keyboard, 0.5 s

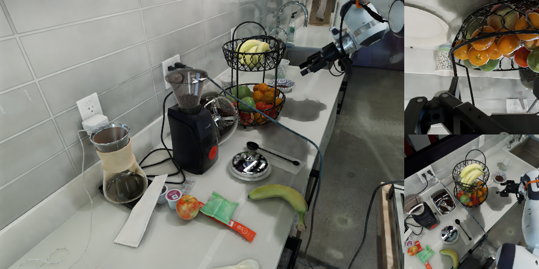R 413 408 1108, -80 58 18, -23 -1 -97, 87. Camera 613, -3 54 84, 100 6 0

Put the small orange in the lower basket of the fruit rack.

-
